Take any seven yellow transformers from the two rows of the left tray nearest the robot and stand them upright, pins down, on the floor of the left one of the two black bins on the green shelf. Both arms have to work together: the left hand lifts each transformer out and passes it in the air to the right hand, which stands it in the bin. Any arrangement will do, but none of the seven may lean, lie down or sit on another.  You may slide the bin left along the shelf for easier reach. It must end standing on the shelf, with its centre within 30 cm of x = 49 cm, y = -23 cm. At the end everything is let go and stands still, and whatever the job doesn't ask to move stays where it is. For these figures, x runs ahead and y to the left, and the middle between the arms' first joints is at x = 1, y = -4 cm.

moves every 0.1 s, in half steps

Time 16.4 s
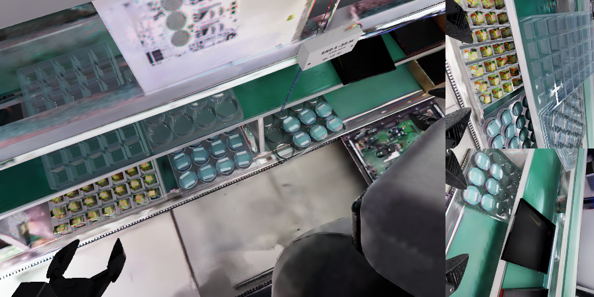C574 R632664328444558560573499569093e638647214 L424669246501560580600498500092e497647158

L501502504e499498497
L501510515501502503500e498496495
L504522529500504506500e494490487
L509534541502506507500e492484482
L517542553504508508500e487480476
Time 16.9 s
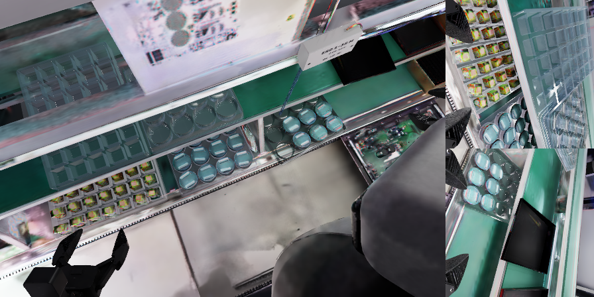C574 R632664328444558560573499569093e638647214 L424672252499559581600503498092e496645156

L527550556504506506500e486476474
L539556558505504504500e487472472
L546560555506500502500e485470469
L555562549507498498500e485468469
L559564536508496494500e485468471
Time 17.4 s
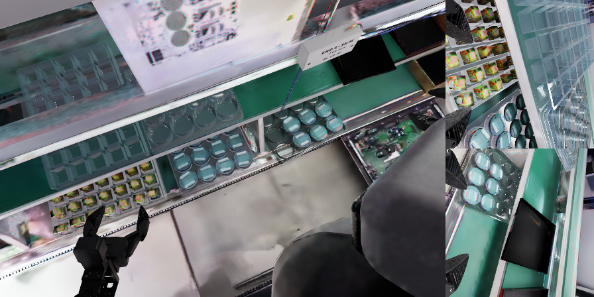C574 R632664328444558560573499569093e638647214 L432684268495552585600509500092e492638149

L558564523507492492500e486468474
L555562507503488491500e489470477
L549556498501486490500e490472480
L541550491500488489500e491478484
L532540488499490491500e491482488
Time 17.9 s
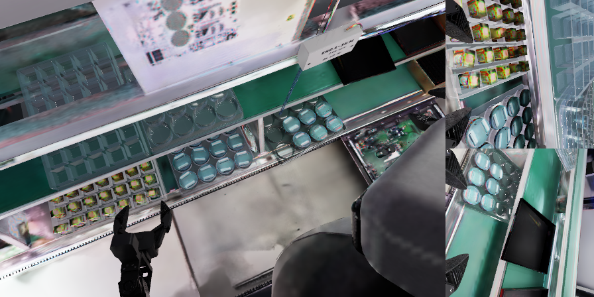C574 R632664328444558560573499569093e638647214 L442697270489549586599502512092e489632144

L520526490498494495500e496488492
L513514494e499496497
L505504498
hold
hold
hold
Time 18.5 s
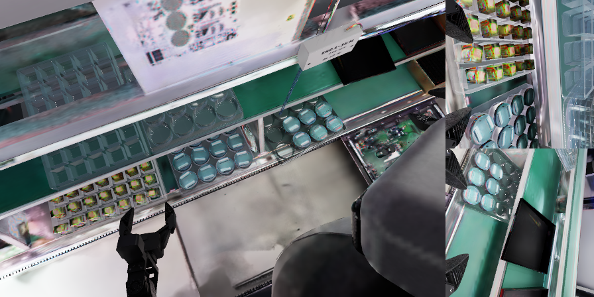C574 R632664328444558560573499569093e638647214 L444699269488550586599500514092e489630143

R500500500500500500460 L501504503500498500460
R500498500500500500460 L500506506500498500460
R498498499500500500460 L500508511500498500460
R499496497500500500473e520482486 L498508512500498500472
R499496497500500500488e525478483 L499508510500500500486
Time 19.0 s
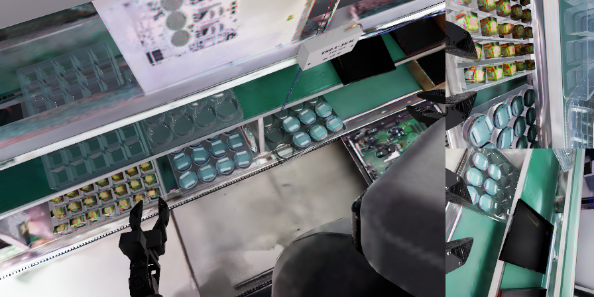C574 R631663328444557560573499569047e640646213 L444700270487550586599500515047e489632144

R502498494499500497495 L497510509500500500494
R499498496 L497514509
R499496497 L498516512
Re519482490 L497516514
R501496498e524478487 L497514516
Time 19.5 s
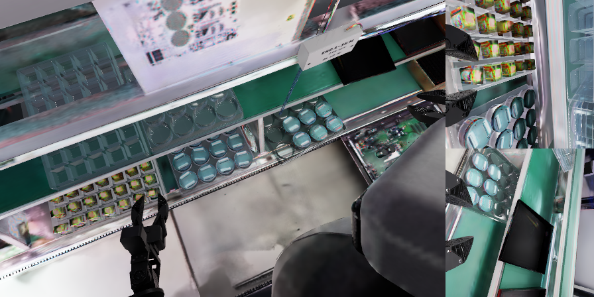C574 R631663328444557560573499568044e642643211 L444702274487549586599500515043e487635147

R502498494 L499518515498500499495
R501498496 L500524513498500499495
R499496497 L500526511496500499493
R499496497e516484491 L504528508495500496495
Re516484491 L504526499495500496480
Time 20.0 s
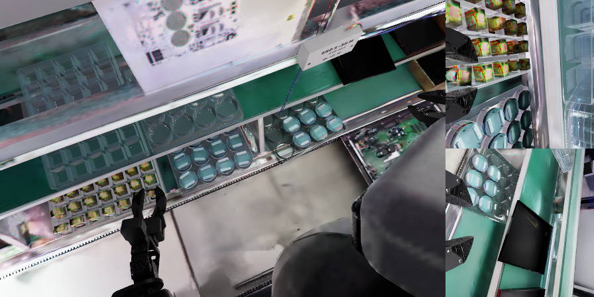C574 R630662327444558560573499568044e645641209 L443703279486547587599501515035e486638150

R503502497 L505526491494500498481
L507526487494500498486
L507524487495500496489
L507524487495500496489
L507524487493500495489
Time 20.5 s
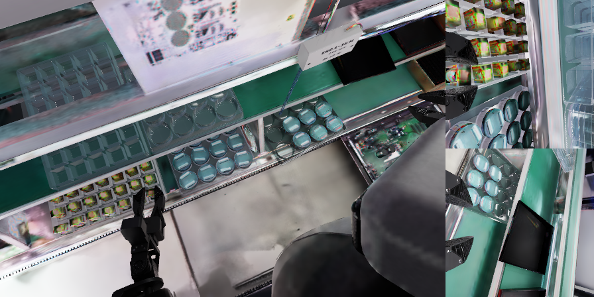C574 R631662327445558560573499568044e646640209 L443703279486547587599501515030e486638150

R499496497 L507512487493500495490
R497492497 L507500487494500498490
R498490495 L507490487
R498494495e513484492 L503488492
R498494495e517480489 L501480498
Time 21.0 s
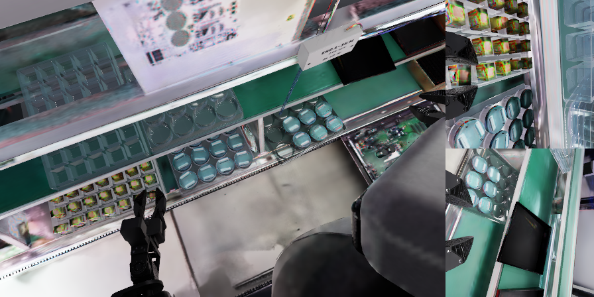C574 R630660326444557560573499568044e646638208 L444702277487550586599500515030e486637149

R498496495 L500476500
R497494497 L497474501
R497494497 L497476501
R499494497e513484494 L497476501
R499494497e516482491 L497478501
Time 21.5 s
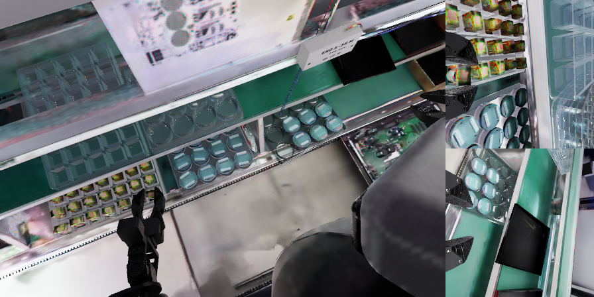C574 R629659326444558560573499568044e648636207 L444697277487550586599500515030e486635147

R499498496 L497482501
R499498496 L497484501
L497488501
R498492495 L497480501
R494486492e512482491 L498472499
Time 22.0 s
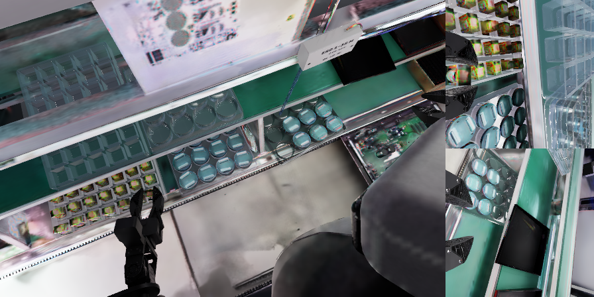C574 R629657325445558560573499568044e650634206 L444693277487550586599500515030e485634147

R493484491e515478488 L497466501
R496488492 L497470501
R498494495 L497482501
L497492501
hold
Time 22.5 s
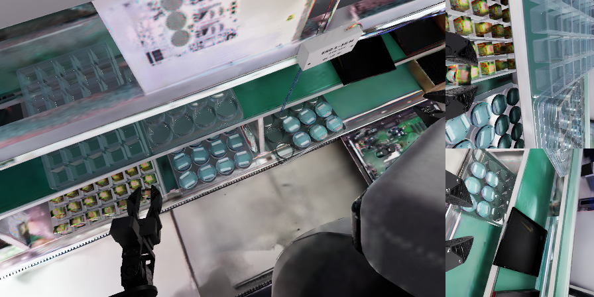C574 R628655324445558560573499569044e651632204 L444689277487550586599500515030e485633146

hold
L499508502500494500490
L501518504500488500490
L506524508501488498490
L504524508501490498490
L502524505501490498490
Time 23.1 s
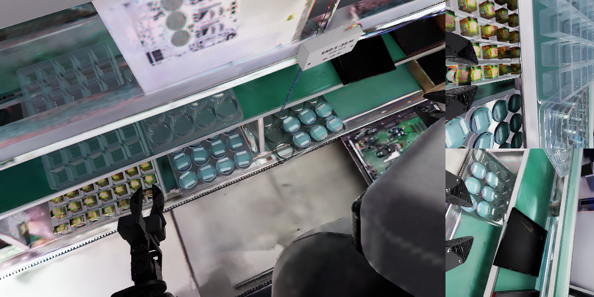C574 R628655324445558560573499569044e651632204 L443693278479550584597501523030e488636147

L502514505
L503512503
L499514502
L500518500e491500501
L502516501e489500502
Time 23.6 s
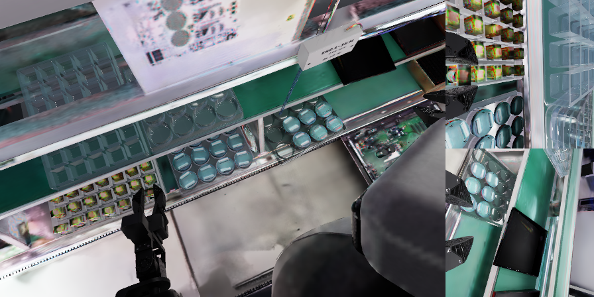C574 R628655324445558560573499569044e651632204 L443696279478550584597500525030e489637148

L502516501
L502512501
L502508501
L501508503
L501510503
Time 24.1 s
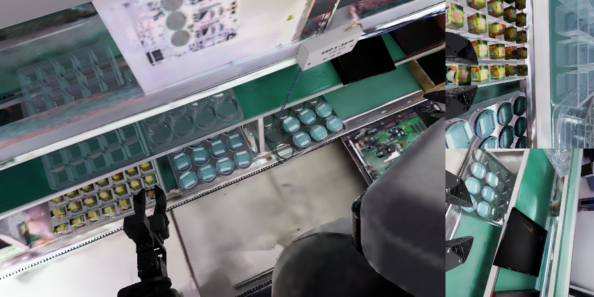C574 R628655324445558560573499569044e651632204 L443699279478550584597500525030e488637149

L501510503
L502508501
L502510501
L502510501
L502510501
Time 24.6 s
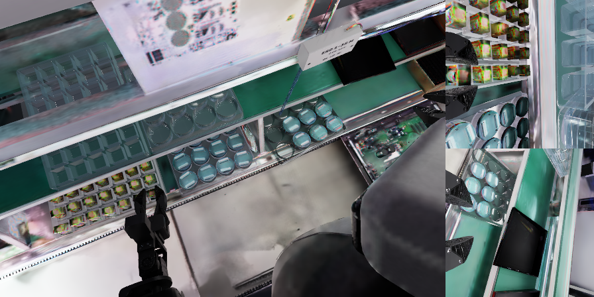C574 R628655324445558560573499569044e651632204 L443701278478550584597500525030e488638149

L501506503
L503506503
L503508503
L502510501e491500501
L502510501e491498501
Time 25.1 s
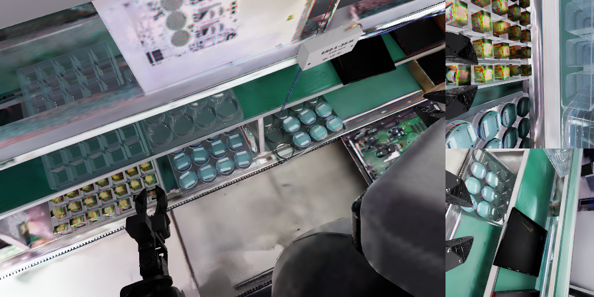C574 R628655324445558560573499569044e651632204 L443702279478550584597500525030e488638150

L502508501
L503504499498500499514
L503504499498500499510
L503504499500500500507
hold
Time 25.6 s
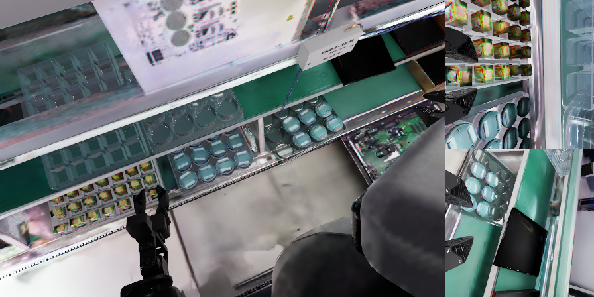C574 R628655324445558560573499569044e651632204 L443703279478549584597500525038e487638150

L501504498
hold
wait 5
L503508499
L503514497
L506520496498498499500
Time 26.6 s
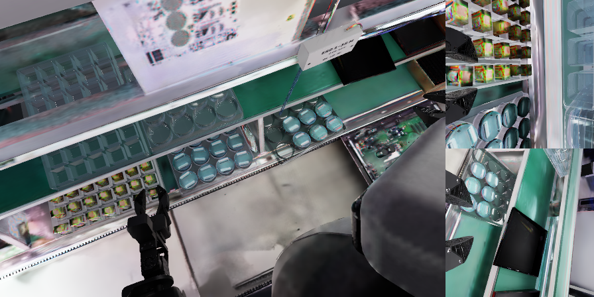C574 R628655324445558560573499569044e651632204 L443703279477548585597501525038e488638150

L506528494
L507526492497498497480
L507524487495498496480
L507524487495498496484
L508524488495500496489
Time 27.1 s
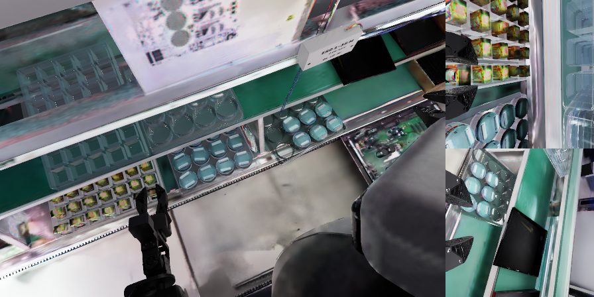C574 R628655324445558560573499569044e651632204 L443703280476547585596501527030e488639150

L508524488492500497489
L508524488492500497489
L508512488493500495490
L507500487495500496490
L507490487
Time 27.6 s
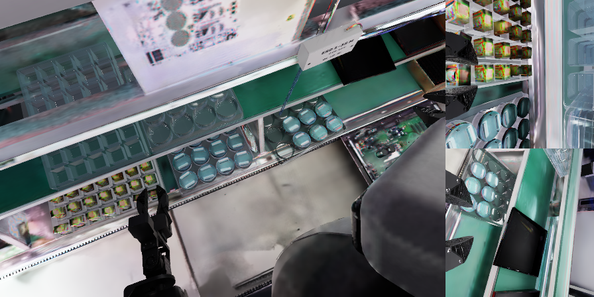C574 R628655324445558560573499569044e651632204 L444703279477549584596500527030e488638150

L505488493
L501478498
L497468501
L497464501
L497464501
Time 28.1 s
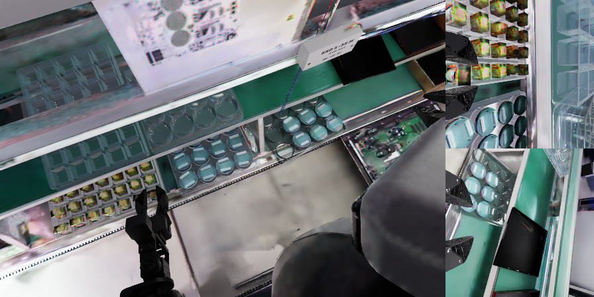C574 R628655324445558560573499569044e651632204 L445698278477550583596499527030e488636148

L497466501
L497464501
L497464501
L497464501
L497468501
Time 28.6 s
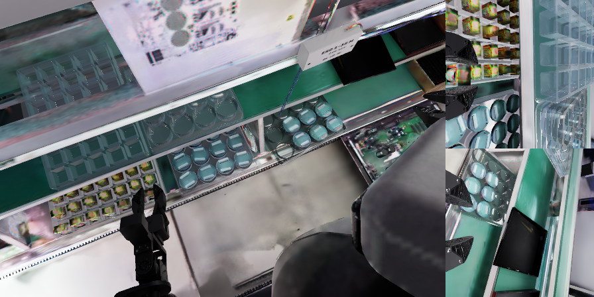C574 R628655324445558560573499569044e651632204 L445691278477550583596499527030e488634146

L497480503
L497492501
hold
L499496502
L499496502
L499496502
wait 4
L512496508500504500490e497502503
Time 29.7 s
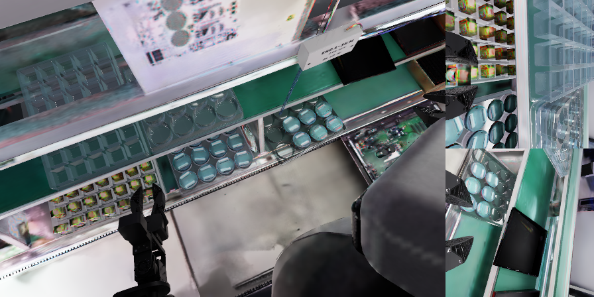C574 R628655324445558560573499569044e651632204 L445689278477550584596500526030e487634146

L547484534505518498490e488508509
L600468565512536496490e479516518
L648450585517552493490e471522528
L689436582518564492490e464526536
L714424566519574494490e457526542
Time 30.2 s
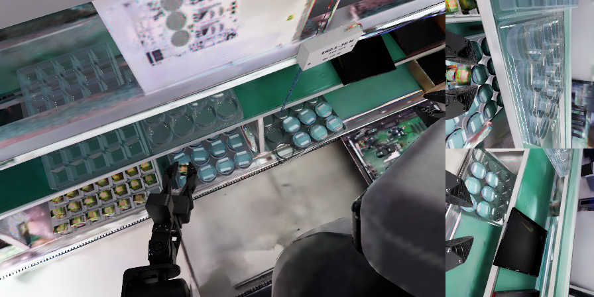C574 R628655324445558560573499569044e651632204 L478678294516540590599495485030e481638152

L731420536518582496490e454526547
L730424499517584500490e450522550
L716432464515584501490e450518550
L696446434511582504490e453514549
L662458415508576507490e456510546
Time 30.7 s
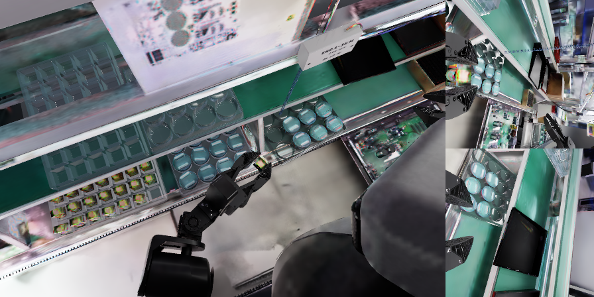C574 R628655324445558560573499569044e651632204 L531662287574532560562501422030e469642163

L629472406504566508490e460506541
L593482412504554508490e467502533
L562490427502542505490e477500524
L533496454501524504490e486500516
L512498483499510502490e493500508
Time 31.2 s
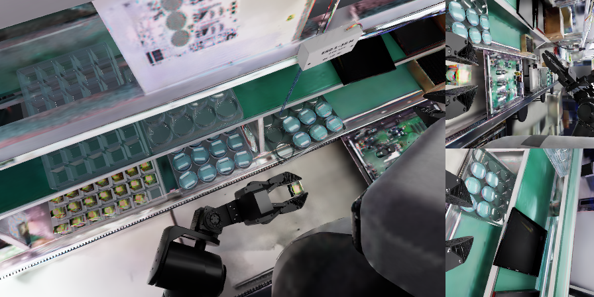C574 R628655324445558560573499569044e651631204 L549659270589535530530505405030e463643170

L504500495
hold
hold
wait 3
R489500502500496500500e507498505
R454504505503482497500e518494515
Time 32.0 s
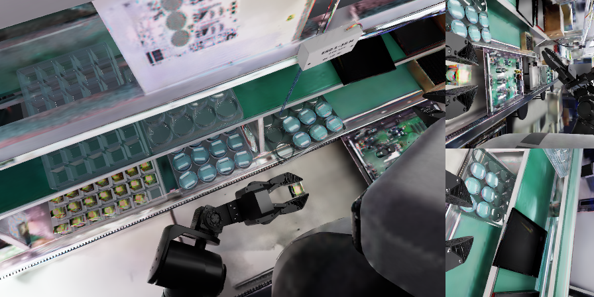C574 R626655324443558559571498570044e652631205 L549659270589535529529505404030e463643170

R406510503504464495500e533488527
R362518489505450493500e547482540
R329522467506440494500e553476549
R310528432505430498500e556470556
R308532396501426503500e556466562
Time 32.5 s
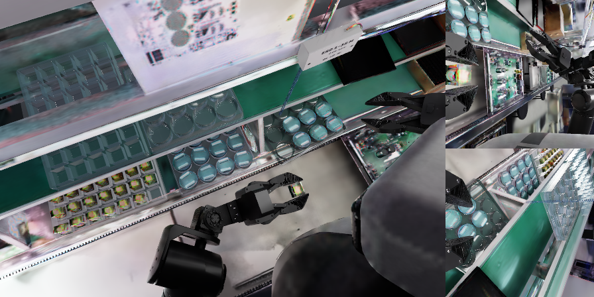C574 R588659316424558529529490595044e664626216 L549659270589535529529505404030e463643170

R324530361498428506500e550464562
R348524338497432508500e542464560
R379516332494438511500e535468557
R412508341490448511500e529472551
R446504372491462507500e520478539
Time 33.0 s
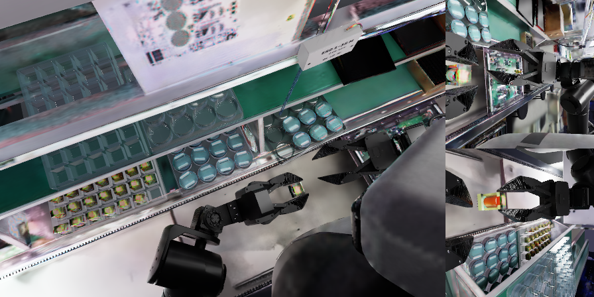C574 R557663279415551484477493597044e673618230 L549659270589535529529505404030e463643170

R471502420494478504500e511486523
R489500464497490503500e505494510
R497500490
hold
hold
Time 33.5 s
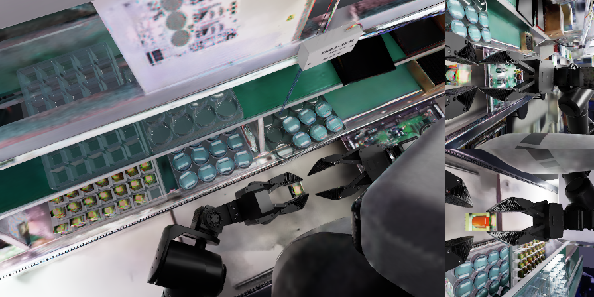C574 R554662271416549477471494595044e675617232 L549659270589535529529505404030e463643170

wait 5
R492506497 L510494501505500498490
R482512496 L518488502510502495490
R479514495500500500494 L520490503507500498490
R479510495500500500494 L517498506
R489506496500500500476 L511494504
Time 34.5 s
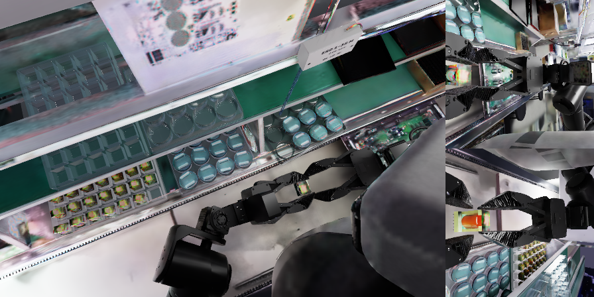C574 R550665270416549477471495595037e674618236 L553657270590533530528509405030e464644171

R496500499500500500478 L506496502
R499500502500500500484
R499500502500500500488
R500498500500500500488
R500498500500500500488
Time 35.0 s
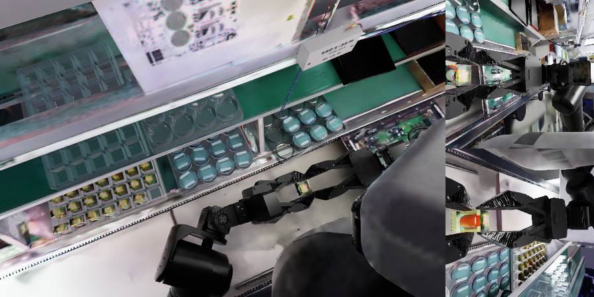C574 R550665270416549477470495595031e674619236 L553657270590533530529509405030e464644171

L500496500501500498514
L498496499501500498513
L494490498500500500510
L488488498
L488486498
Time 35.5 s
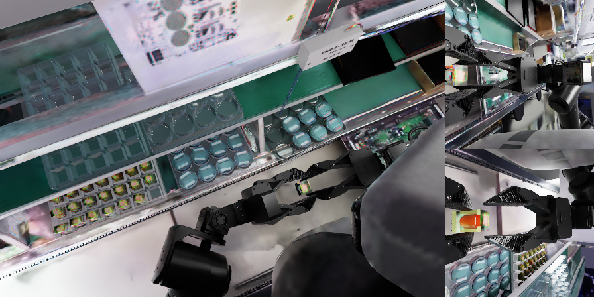C574 R550665270416549477470495595031e674619236 L552654270590532530529509405041e464644171

L488490498
Re506490508 L491490497
Re506490508 L491492497
L492494497
R500494500 L491488497
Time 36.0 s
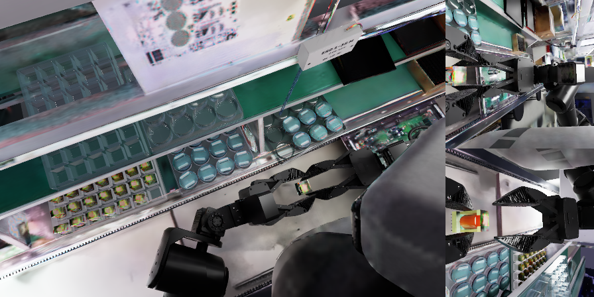C574 R550665270416549477470495595031e675618237 L551651270590532530529509405041e463643171

R500488500 L491478497
R498482499 L491474497
R498486499 L492478499
R500492500 L493490502e489496507
L497498503e490496505
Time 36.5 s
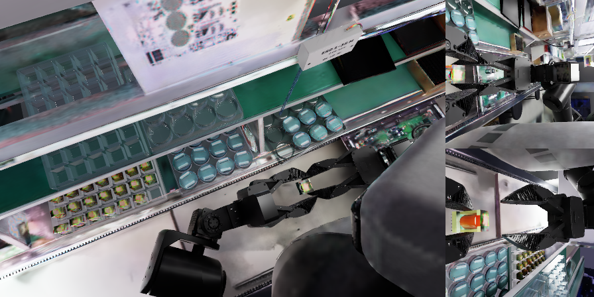C574 R550663270416549477470495595031e675617237 L549647269590532530528509405041e462643171

L497502501
L497502501
L497502501
L497504501
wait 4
L489506513498494499500e503500497
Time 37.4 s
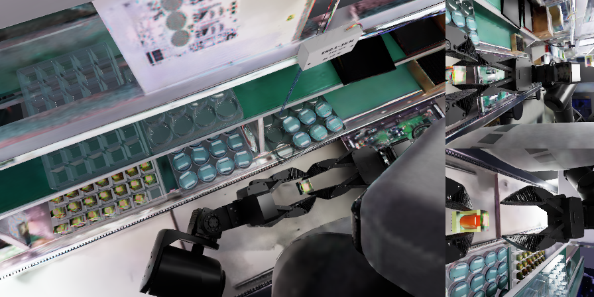C574 R550662270416549477470495595031e675617237 L549647269590532530529509405041e462643171

L456524546497480497500e514500486
L409550582493460495500e527500471
L352580606489442494500e537498460
L296608602487426495500e547494451
L242634574482416498500e554488443
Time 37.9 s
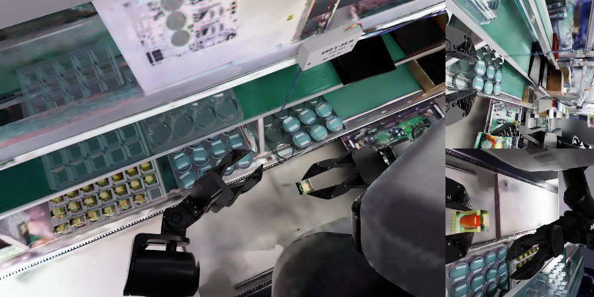C574 R550662270416549477470495595031e675617237 L515664291568532566569501428041e469642163

L206650521479410499500e558482440
L313594495487444500500e537488462
L313596453484446503500e535484461
L264604416485432505500e543476456
L328588424485450505500e530482468
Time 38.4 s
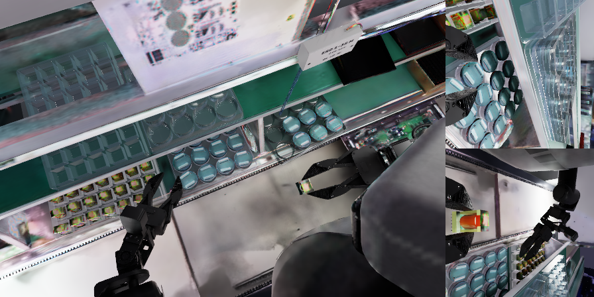C574 R550662270416549477470495595031e675617237 L461689286524542587597497475041e479638153

L358566411487458506500e526482473
L355554402489458507500e528482474
L380554402488464504500e523484478
L453518458495486502500e510492491
L491504490
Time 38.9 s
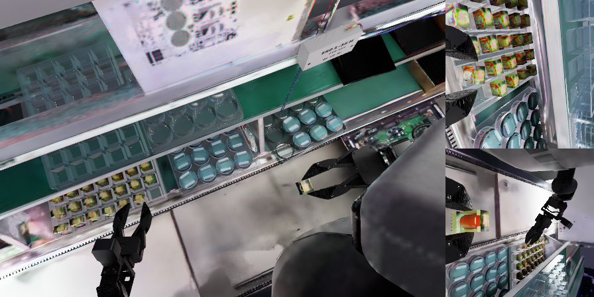C574 R550662270416549477470495595031e675618237 L434701267498550586600500503041e484635147

hold
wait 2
R499502525503508499490e497506497
R501508598508530501490e487522493
R512508693516556503490e474546489
R543502772521580507490e460568492
